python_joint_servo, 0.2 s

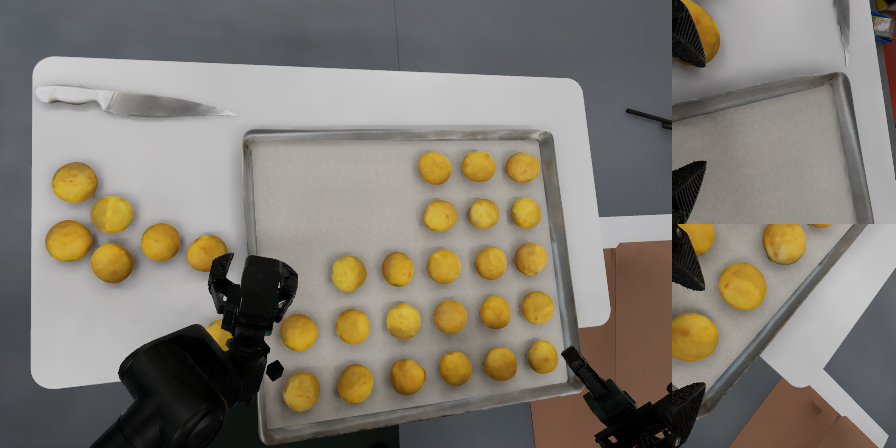R joints 49 -44 -30 -136 -105 24 -70, 267 -459 123, 35 -35 -87, -71 -71 0, 83. L joints -26 45 -45 -110 81 41 49, 480 157 64, 61 -11 -79, -19 -98 -1, 83. Camera 449 196 857, 11 -23 -97, -2 -97 23
right.servo_j([0.856, -0.771, -0.526, -2.367, -1.834, 0.423, -1.226])
right.gripper.move(0.083)
left.servo_j([-0.447, 0.788, -0.788, -1.920, 1.413, 0.711, 0.849])
left.gripper.move(0.083)

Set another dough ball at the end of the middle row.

left.servo_j([-0.359, 0.855, -0.701, -1.900, 1.439, 0.597, 0.870])
